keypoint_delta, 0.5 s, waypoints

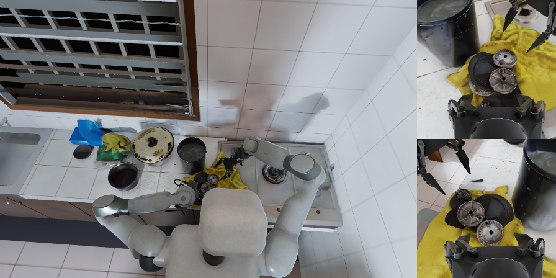R 53 1270 597, -58 80 -17, -28 0 96, 89. L -55 1257 481, 18 87 46, 93 0 -37, 89. Camera 1351, 0 83 55, 100 0 0

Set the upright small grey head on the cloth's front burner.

R472556498500489487513514489 L500500501
